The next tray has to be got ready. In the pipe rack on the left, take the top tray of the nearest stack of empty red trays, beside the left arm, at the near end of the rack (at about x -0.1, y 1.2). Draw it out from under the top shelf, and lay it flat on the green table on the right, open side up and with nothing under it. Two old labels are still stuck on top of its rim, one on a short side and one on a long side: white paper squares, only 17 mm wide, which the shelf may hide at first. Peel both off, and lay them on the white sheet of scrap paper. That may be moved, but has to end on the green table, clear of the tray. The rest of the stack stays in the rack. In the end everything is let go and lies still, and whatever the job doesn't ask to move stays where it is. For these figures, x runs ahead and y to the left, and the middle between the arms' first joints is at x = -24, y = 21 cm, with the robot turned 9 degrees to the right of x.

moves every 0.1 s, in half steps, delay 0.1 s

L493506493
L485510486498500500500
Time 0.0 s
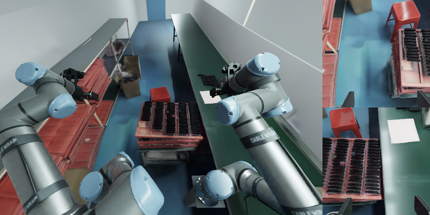C549 R580622377502588548600499499087 L399622375501587550600500498087

L461526468496500502500
L442540452492500501500
L411560425488500503495
L387576404486500503495
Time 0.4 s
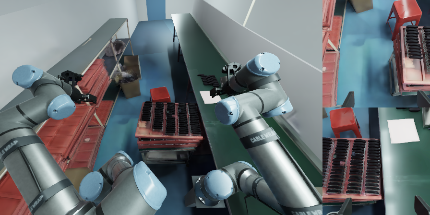C549 R580622377502588548600499499087 L394625371501588548600501498087

L367590386481500504493
L354598375481500504490
L346604368480500504493
L341606362480500504495
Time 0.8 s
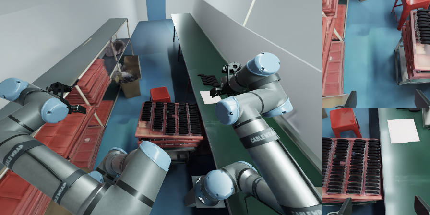C549 R580622377502588548600499499087 L377636358499591541600502497081

L339608359478500504494
L339610357478500504500
L339612357478500504495
L341614356478500504495
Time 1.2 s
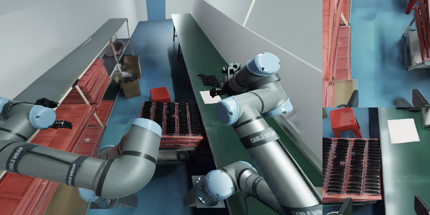C549 R580622377502588548600499499087 L358649342497595532600504497075

L344616354478500504494
L348618352478500504494
L352622351480500504494
L354624351480500504494
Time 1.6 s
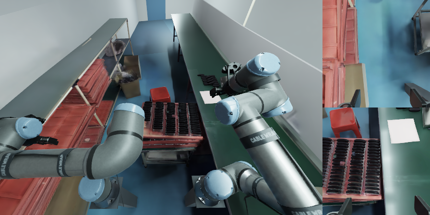C549 R580622377502588548600499499087 L338662324495597523600506497070

L360628349480500504494
L364632348479500506494
L371636345477500506493
L377638343477500506494
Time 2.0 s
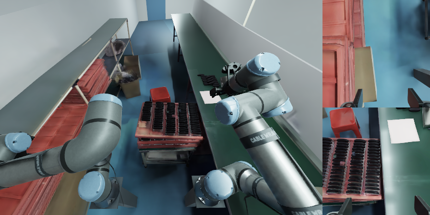C549 R580622377502588548600499499087 L321678306493599515600508496064

L387640344480500504493
L395642345480500504495
L413630361482500502495
L428620374484500502500
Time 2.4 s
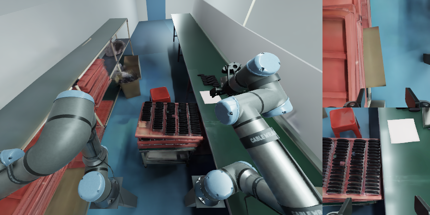C549 R580622377502588548600499499087 L307694288491599506599510495058

L449594403488500503500
L463572426492500501500
L479546452
L489528473
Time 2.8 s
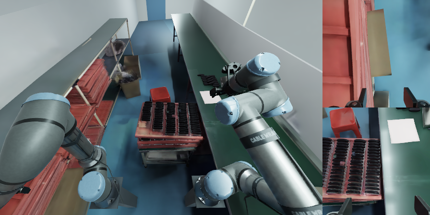C549 R580622377502588548600499499087 L301705277490599501599510495056

L495514485
L499508492
L500504496
L500504498
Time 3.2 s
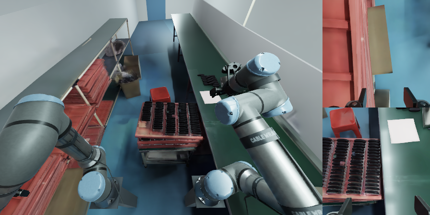C549 R580622377502588548600499499087 L300707275490599501599510495056

hold
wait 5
L493504491
L485510484
L466528460
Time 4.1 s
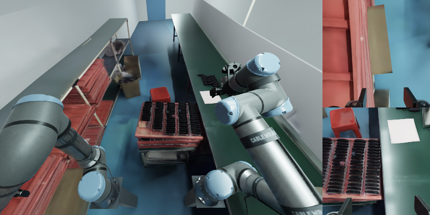C549 R580622377502588548600499499087 L300708275490600501599510495056

L446544440500498500500
L429558425
L420566414500498498500
L429558425
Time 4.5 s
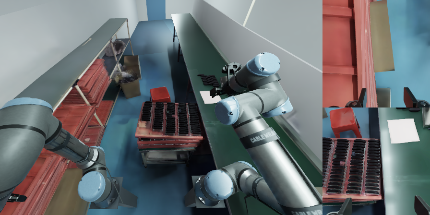C549 R580622377502588548600499499087 L294713267491600501599510495056

L440548436
L458532456
L475520473
L485510484
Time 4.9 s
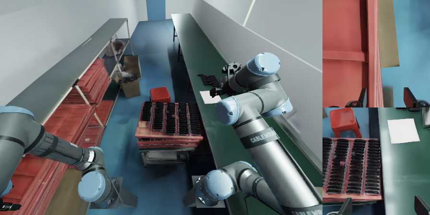C549 R580622377502588548600499499087 L287719260491600501600509496056

L491504493
L494500495
L496500498
hold
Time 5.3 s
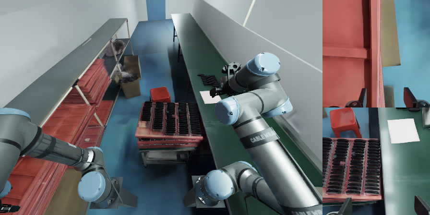C549 R580622377502588548600499499087 L287719260491600501600509496056

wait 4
L496504500
L494508499
L484522498
L476536500
L474550499
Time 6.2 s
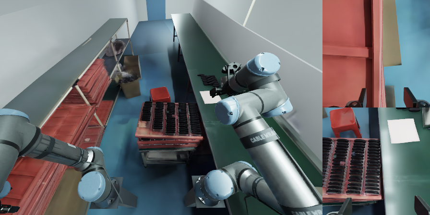C549 R580622377502588548600499499087 L285721259491600501600509496056

L476558500
L482558500
L490554501
L494542501
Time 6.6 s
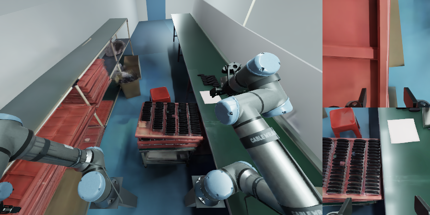C549 R580622377502588548600499499087 L282727259491600501599509496056

L498532502
L502522502500500500490
L502516502500500500490
L504510502500500500460
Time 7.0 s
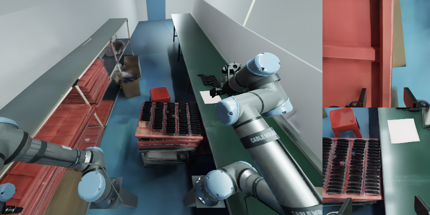C549 R580622377502588548600499499087 L282731259491600501599509496056

L504506502500500500460
L504504502500500500460
L504504502500500500460
L502504502500500500465
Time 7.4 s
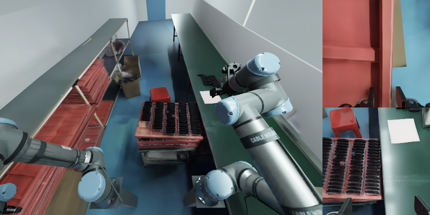C549 R580622377502588548600499499087 L281731259490599501599510496020

L504504502500500498480
L506498503500500498485
L506498503500500498485
L506498503500500498485
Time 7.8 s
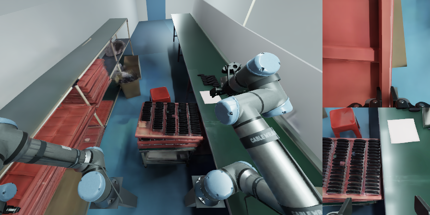C549 R580622377502588548600499499087 L282731259490600501599510496015

L504498502
hold
hold
hold
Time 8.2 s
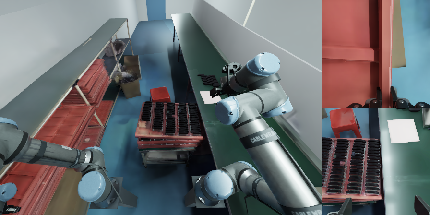C549 R580622377502588548600499499087 L282731259491600501599509496015

hold
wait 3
L500490498
L500480498
L504458498
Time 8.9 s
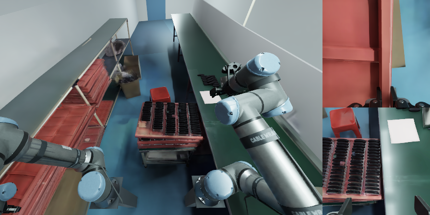C549 R580622377502588548600499499087 L282730259491600501600509496015

L510438499500500502490
L510436497
L512440497
L508456497
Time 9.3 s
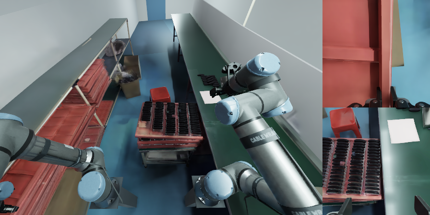C549 R580622377502588548600499499087 L284724259491600501599509496015

L506472499
L504486498
L502494498
hold
